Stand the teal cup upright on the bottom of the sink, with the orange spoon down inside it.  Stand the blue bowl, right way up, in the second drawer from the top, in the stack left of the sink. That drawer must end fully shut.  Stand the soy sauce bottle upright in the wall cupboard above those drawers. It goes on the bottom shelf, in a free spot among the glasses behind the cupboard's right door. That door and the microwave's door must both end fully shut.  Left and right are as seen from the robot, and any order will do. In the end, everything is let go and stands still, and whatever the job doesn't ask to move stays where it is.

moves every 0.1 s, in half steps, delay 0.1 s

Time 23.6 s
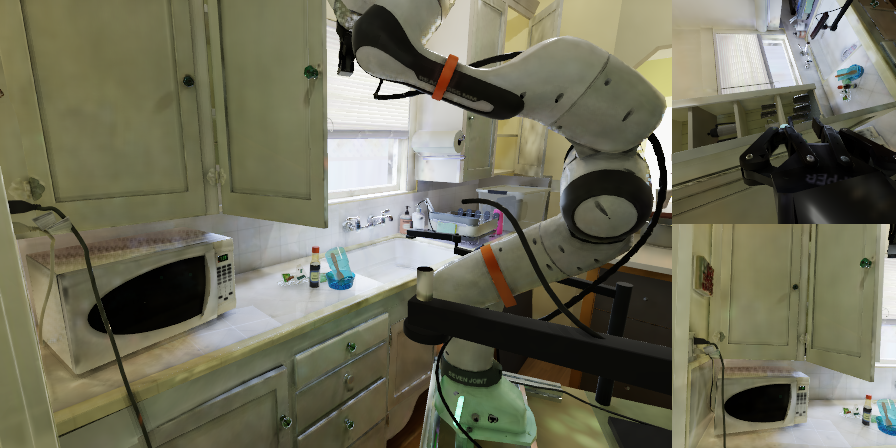C514 R507459461485529595494595470040e607518385

R546618545458518509500
R539622549458518509500
R532626549458516509500
R523630553460516509500
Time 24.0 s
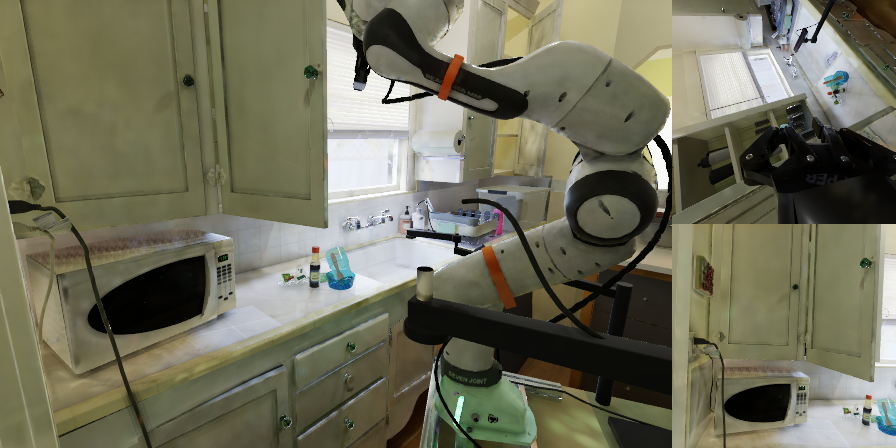C514 R518468471492541591482589458040e610519385

R517630554460516509500
R506632554462514508500
R497632554464514507500
R488632553466512506500
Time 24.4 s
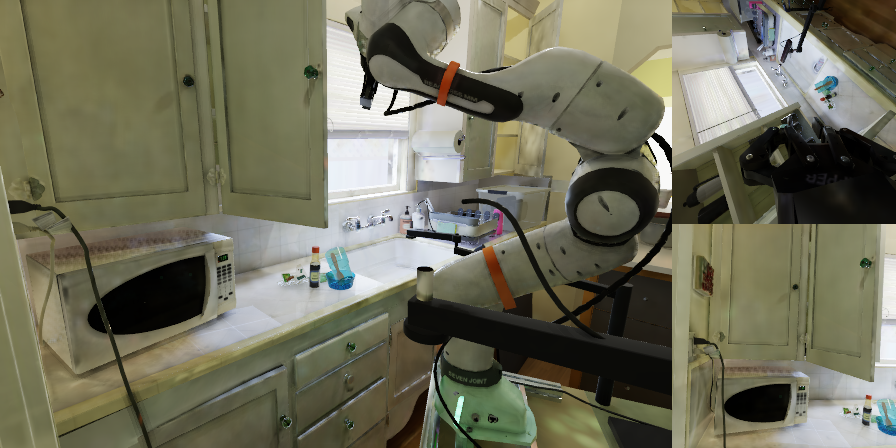C514 R524478481497550586473583451040e611519386

R478630555467510505500
R471628558468508507500
R467626560468508507500
R465624561470510506500
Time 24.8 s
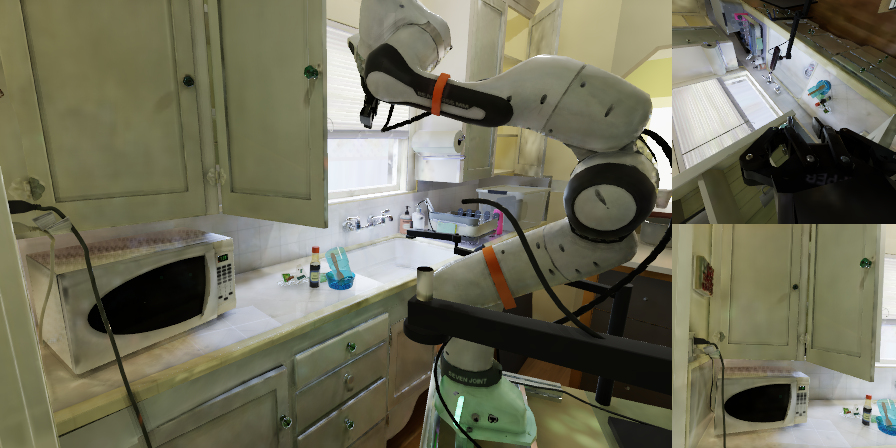C514 R526489490500558582466577446040e612519387

R467622560470510506500
R466622558470512506500
R466624558470512506500
R468624557471512508500
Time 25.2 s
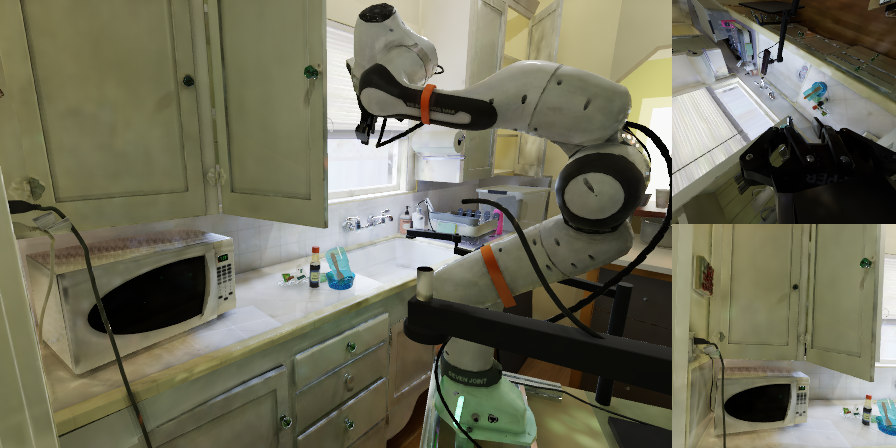C514 R525499499502563578461572443040e610516389

R468624557469510509500
R470622557469510509500
R469622555469512509500
R469622555471512508500
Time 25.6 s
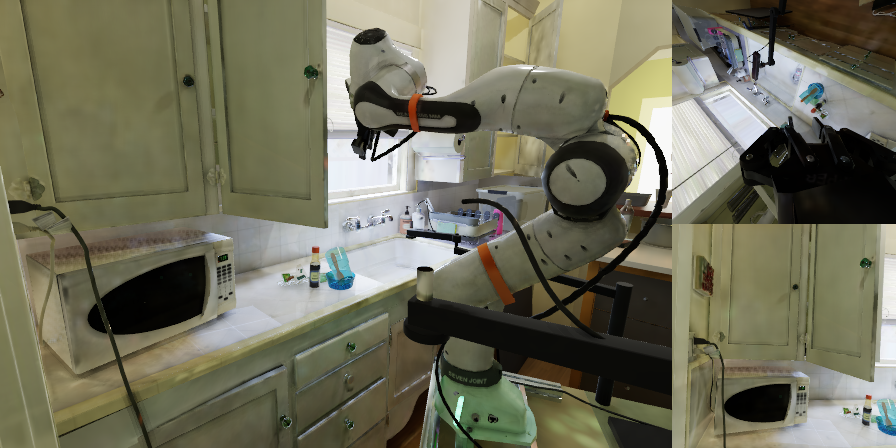C514 R524509510504568573455566440040e607513392

R469622553470512506500
R469624553468512507500
R470624550469512509500
R470622550469512509500
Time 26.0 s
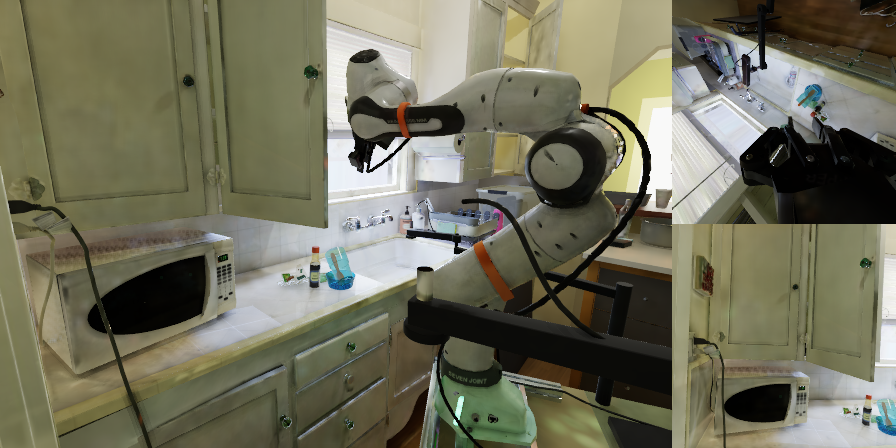C514 R524521521505574567448559438040e603508397

R470622550469512509500
R469622548469514509500
R469622548471514508500
R469624548471514508500
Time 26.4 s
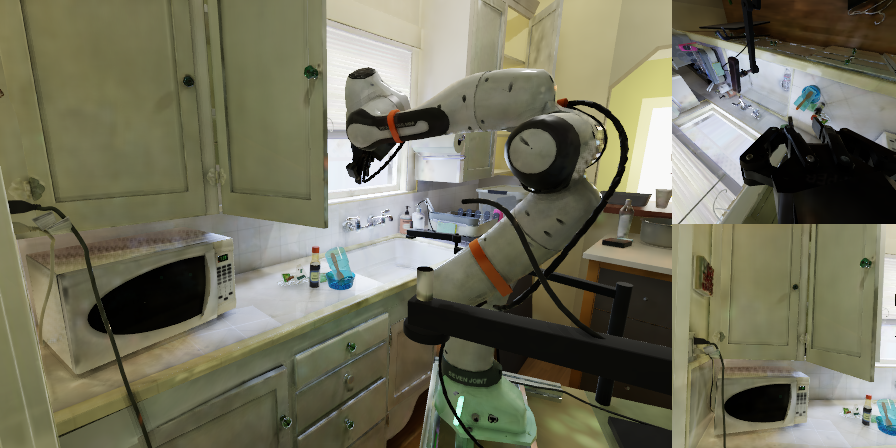C514 R523531532505579561442552437040e598504403

R468624547469514509500
R468624547469514509500
R468620547469514509500
R466618547469514509500
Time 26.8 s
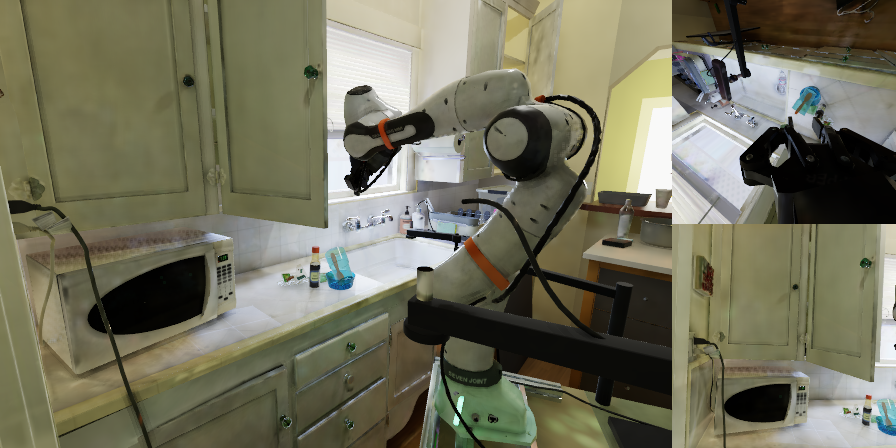C514 R523543542505583555436545438040e593500411

R464616548469514509500
R462614549469514509500
R462614549469514509500
R461614550469514509500
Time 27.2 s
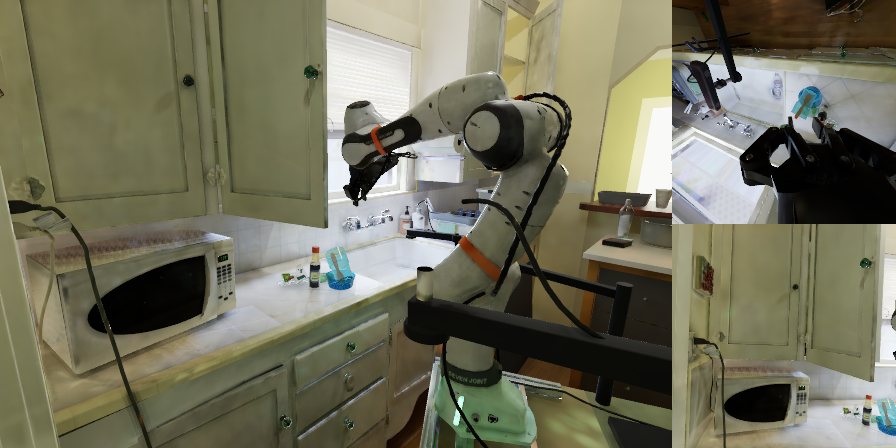C514 R523553552505587548431538438040e588498421

R459616551469514509500
R457616551469514509500
R456616550471514508500
R454614550471514508500
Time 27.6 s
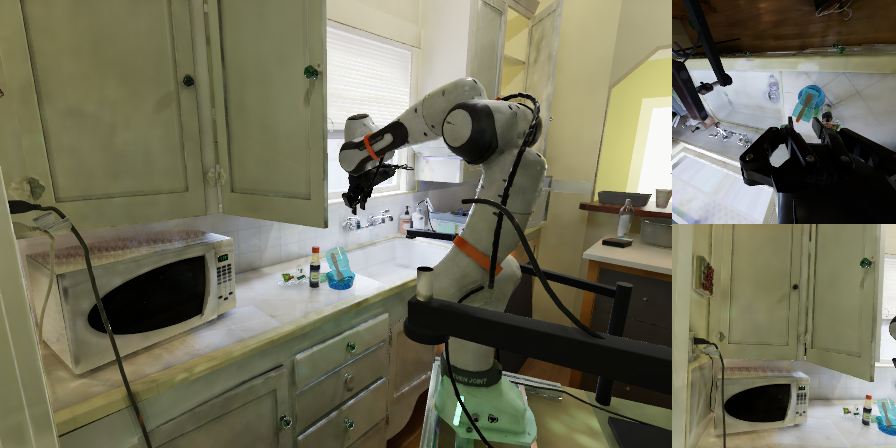C514 R522563562503591542426530440040e582496432

R452614549469514509500
R450614550469514509500
R448614551469514509500
R446614552469514509500
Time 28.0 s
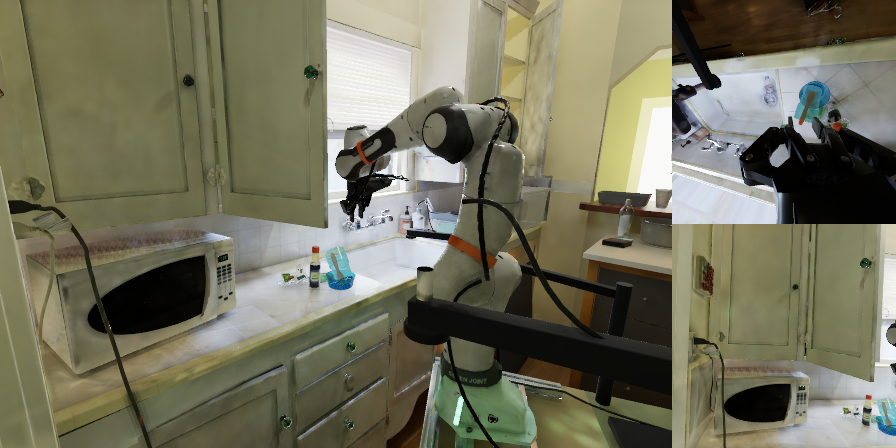C514 R521572571502593536422524443040e576497443

R444614551469512509500
R441614550469512509500
R440614548469510509500
R440614548468510507500
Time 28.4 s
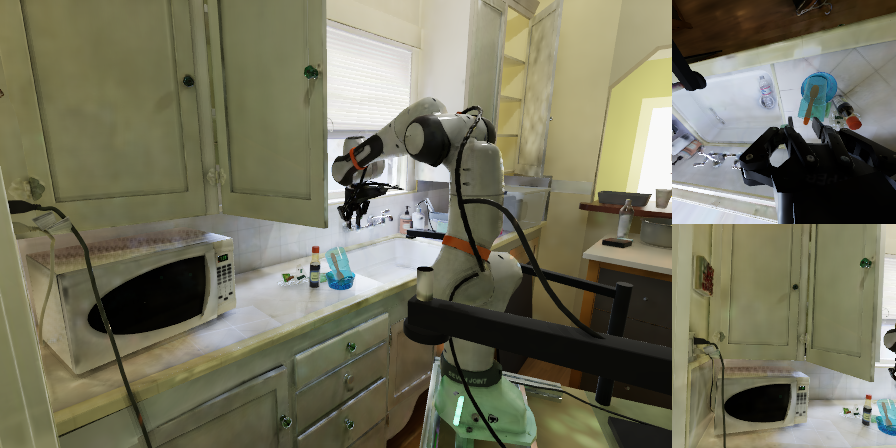C514 R519581583500596530417517447040e569500456

R439614546468508507500
R443596520470504506500
R443594514470504506500
R443588505470502506500
